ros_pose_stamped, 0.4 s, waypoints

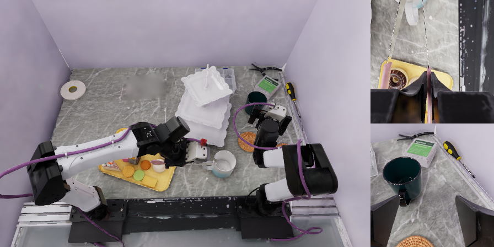R 346 -368 127, 90 -42 -10, -42 -91 2, 90. L 126 -5 157, -2 -57 -82, -100 8 -3, 5. Camera -192 7 941, 52 -3 -85, -3 -100 2
right_pose: {position: {x: 0.3461, y: -0.3683, z: 0.1269}, orientation: {x: 0.727, y: -0.154, z: 0.652, w: 0.151}}
right_gripper: {position: 0.0904}
left_pose: {position: {x: 0.1260, y: -0.0050, z: 0.1566}, orientation: {x: 0.645, y: -0.705, z: 0.211, w: 0.209}}
left_gripper: {position: 0.0052}

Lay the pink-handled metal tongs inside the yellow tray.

right_pose: {position: {x: 0.3461, y: -0.3682, z: 0.1269}, orientation: {x: 0.727, y: -0.154, z: 0.652, w: 0.151}}
left_pose: {position: {x: 0.1865, y: 0.1642, z: 0.2055}, orientation: {x: 0.780, y: -0.541, z: 0.240, w: 0.204}}
left_gripper: {position: 0.0000}
